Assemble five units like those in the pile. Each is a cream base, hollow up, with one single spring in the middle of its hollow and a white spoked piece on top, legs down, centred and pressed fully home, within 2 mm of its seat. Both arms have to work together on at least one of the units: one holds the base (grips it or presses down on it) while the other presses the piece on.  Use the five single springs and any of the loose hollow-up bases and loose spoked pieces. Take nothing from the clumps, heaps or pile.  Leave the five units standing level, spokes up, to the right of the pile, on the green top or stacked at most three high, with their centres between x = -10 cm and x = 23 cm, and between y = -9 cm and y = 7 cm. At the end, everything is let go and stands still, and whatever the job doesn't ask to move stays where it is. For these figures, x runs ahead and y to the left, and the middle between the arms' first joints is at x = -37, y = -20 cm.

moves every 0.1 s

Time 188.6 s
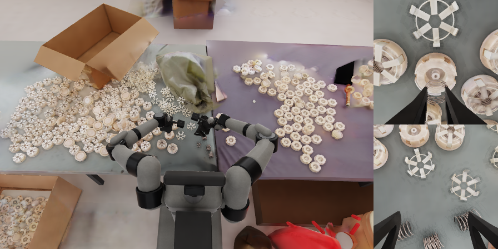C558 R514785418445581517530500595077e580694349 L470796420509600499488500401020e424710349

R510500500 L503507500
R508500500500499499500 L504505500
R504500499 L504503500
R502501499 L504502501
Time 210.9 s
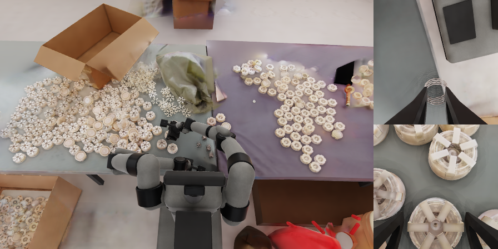C558 R467803418443582509516501599070e543711359 L499806355508600497471500404020e422722340

R515479500500502500500 L499492500500500500504
R527475503501503500500 L498487499
R529483503501503499500 L497488499
R535492503501503498500 L492485503
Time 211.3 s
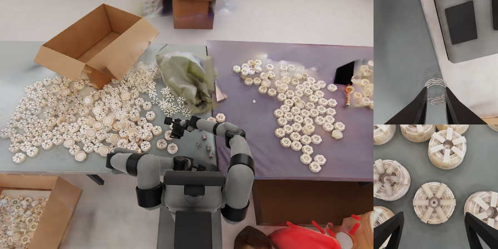C558 R476795418443582511518500598070e553706359 L499802355509600498471501404020e421719340

R536494500500503499500 L490479506
R536493498 L490475512
R540494502501503499504 L484480520e490470501
R540496501501503499500 L478485525e488468497
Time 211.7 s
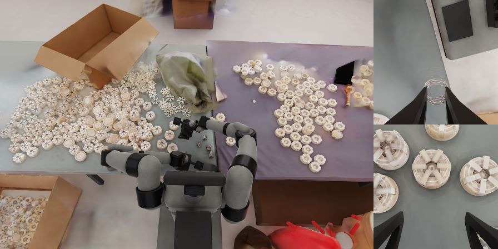C558 R489794416445582511521501598071e563702357 L495794358509599496470499405020e417711340

R538496499 L474487531
R538496499501503500500 L472490532
R539496499500503500500 L472494527
R538496499 L472495528
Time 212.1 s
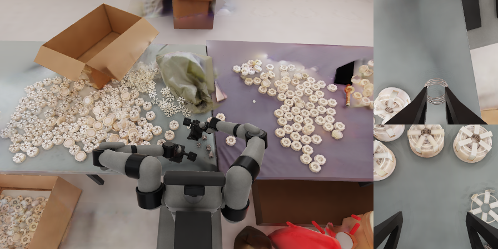C558 R504794415445582514524500597073e572698353 L486791370509600498470501405020e413703337

R538496499500502501500 L472495528
R538496498500502500500 L473494527
R538497497500502500500 L473494527
R537496497500502500500 L473494527
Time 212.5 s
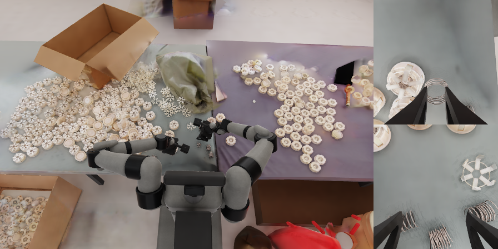C558 R519793413445582515527500596073e580695348 L476789381509600498470501405020e410698335

R538496497 L474494526
R537496497500502500500 L475494526
R537496498 L478494524
R537496498500502500500 L480494521
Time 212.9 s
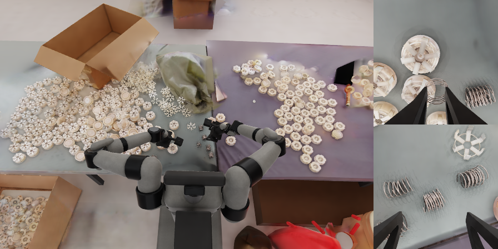C558 R533792412445582517530500595073e586692343 L468788391509600498470501405020e409696335

R538497498 L481495519
R526498499 L487496513
R528499499500502499500 L491496510
R533499497 L493496509
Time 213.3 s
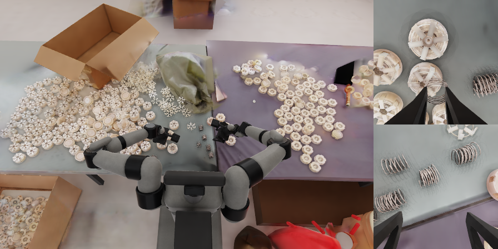C558 R543791410445582518531501595073e590690339 L463787396509600498470500405020e409696335

R539499496500502500500e514499486 L491495513
R546501498500503499500e514500486 L491496512
R540501499500503500500 L494497509
R534501500 L496497507
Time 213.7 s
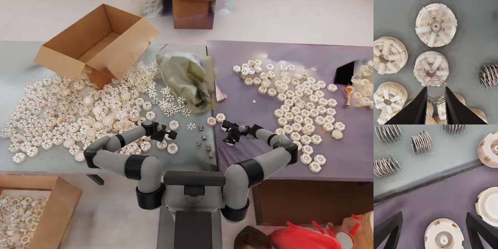C558 R559792408447582519534500594073e594690335 L460787400508600498471500404020e409695335

R521499502501502500500 L499497505
R516502502 L498497505
R513506501 L498497505
R514508501500501500500 L497497506
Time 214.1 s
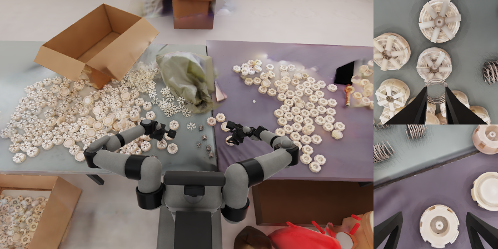C558 R565794408447582520535500594073e595691334 L458786402508600498471501404020e409696335

R513507501 L497497505
R509504502 L499497504
R505501503 L500498502
R501502502 L500498503
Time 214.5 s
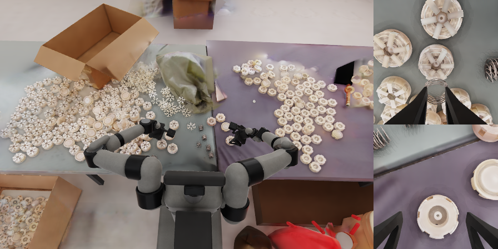C558 R568796407447582520536500593073e595693334 L458786402508600498471501404020e409696335

R500503503 L499497504
R500504503 L498497505
R499504504 L498497504
R498504504 L499498503
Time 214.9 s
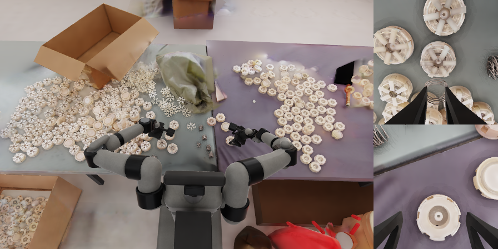C558 R568798407447582520536501593073e595694334 L457786404508600498471501404020e409696335

R499503504 L500498503
R499501504 L500498502
R500499504 L500498502
R501497504 L501498501
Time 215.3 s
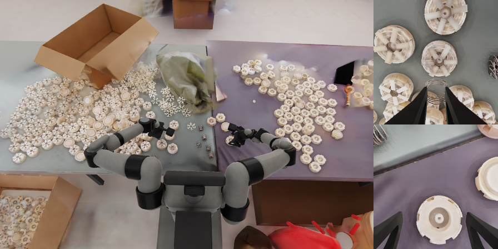C558 R568799407447582519536501593073e594695335 L456786404508600498471501404020e410696336

R501498504 L500498501
R501498504 L501498501
R501498503 L501498501
hold
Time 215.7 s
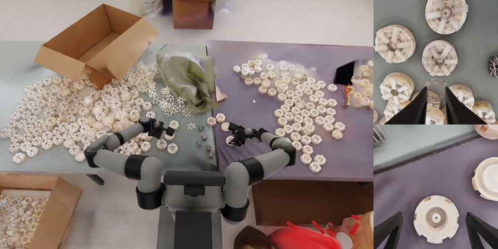C558 R568799408447582520536500593073e594695335 L456785404508600498471501404020e410696336

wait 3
R500507501500501500500
R501515502
R500520499
R499520498
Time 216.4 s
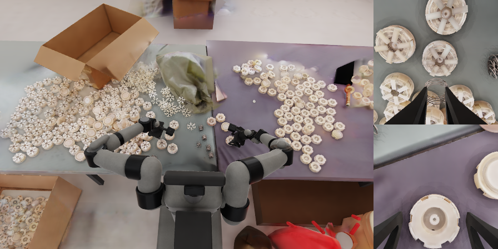C558 R568803409447582520536500593073e593699336 L457785404508600498471500404020e410696336

R499512499
R500506501
R500501501501500500472
R501500500501501500472
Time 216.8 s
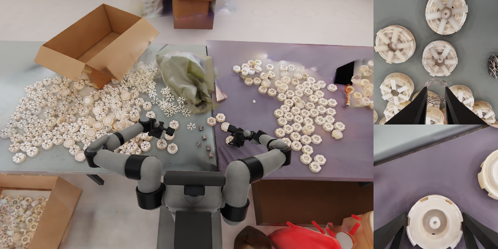C558 R568805409447582521536500593057e593701337 L457785404508600498471500404020e410696336

R501499499500501500483
R500498499499500500494
R500499498499500500494
R500500498500500500494
R500493496499500500504
R500484496
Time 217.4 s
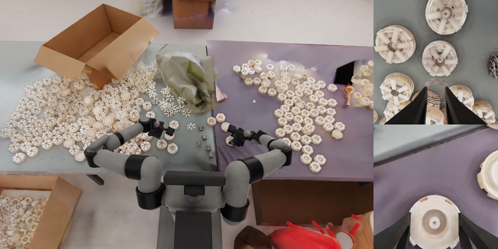C558 R568804409447582521536500593051e593699336 L457785404508600498471500404020e410696336

R494473496
R490467495500499500500
R488471495
R482481493500499500500
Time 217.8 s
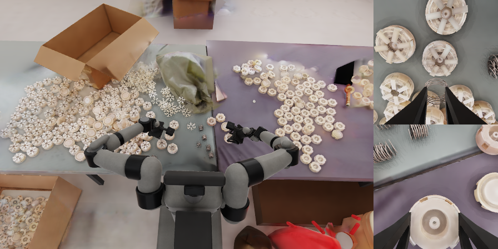C558 R564794407446582520534500594051e595692334 L457785404508600498471500404020e410696336

R475490487500499499500
R466492483500497500500
R477494489
R479496492
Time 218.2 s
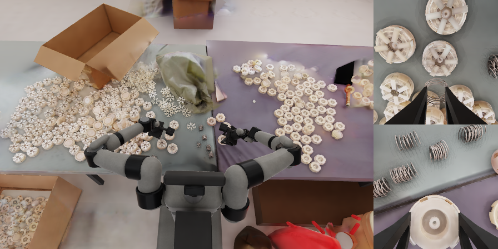C558 R553790403445582519532500595051e595687333 L457785404508600498471500404020e410696336

R475500489499499499500
R463501482498497500500
R471500488
R473499489500498500500
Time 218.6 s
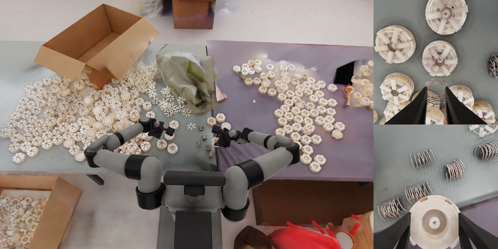C558 R542790399445582517529500596051e594687334 L457785404508600498471500404020e410696336

R472501487
R465501482499498500500
R473500487
R475500489500498500500
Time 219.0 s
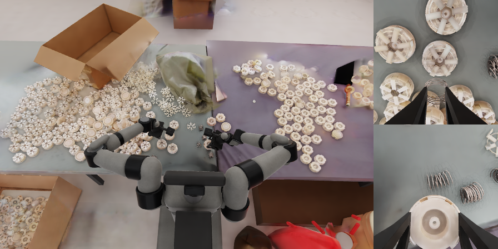C558 R530790395444582516527500596051e592687336 L457785404508600498471500404020e410696336

R474501487500498499500
R464501481499497500500
R472500486
R476501487499498500500
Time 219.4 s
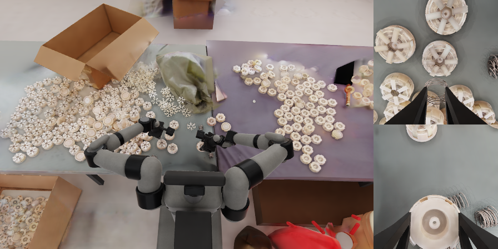C558 R519790391444581514524500597051e589688339 L457785404508600498471500404020e410696336

R475503485
R465503480499497499500
R471501484499497500500
R475501486499498500500
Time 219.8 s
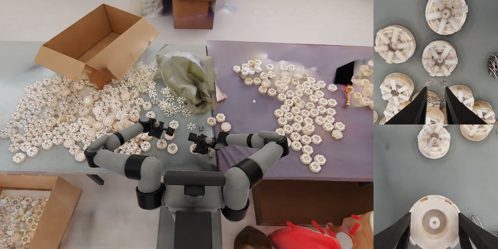C558 R509789388444582514522499598051e586690342 L457785404508600498471500404020e410696336

R474502486499499499500
R464500482499497500500
R471499484498497501500e493511507
R475500486499498500500e493512507
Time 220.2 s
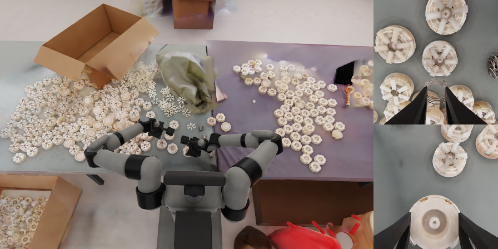C558 R498789383444582511519500598051e582693346 L457785404508600498471500404020e410696336

R473502487499499499500
R464501482499497500500
R471497485499497502500
R474501487500498501500
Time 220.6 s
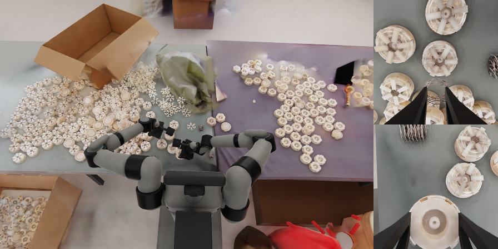C558 R487790379443582510516499599051e577698349 L457785404508600498471500404020e410696336

R473506489500499499500
R464507484499497500500
R467515485499496500500
R476525488
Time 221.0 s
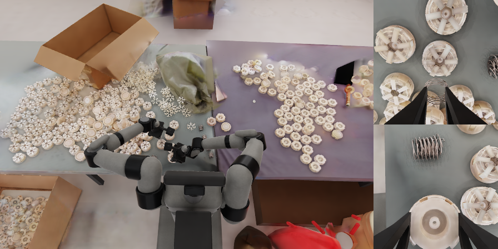C558 R476792375443582507513500599051e571703353 L457785404508600498471500404020e410696336

R486524491500498499500
R492520492
R497522494
R500521498
